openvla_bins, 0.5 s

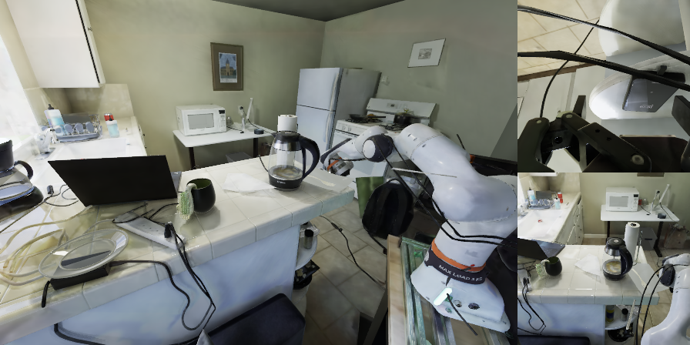R 299 154 1335, -72 64 28, 10 48 -87, 88. Camera 771, 1 -91 -42

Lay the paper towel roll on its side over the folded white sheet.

137 41 89 125 155 144 255
